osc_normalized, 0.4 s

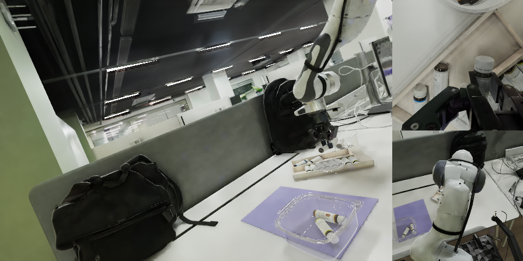R 583 -267 76, -3 9 -100, -99 15 4, 22. Camera 63 607 411, 88 -46 -6, -45 -81 -37

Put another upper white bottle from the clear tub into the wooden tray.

[0.005, 0.014, -0.052, -0.003, -0.004, -0.004, 1.00]
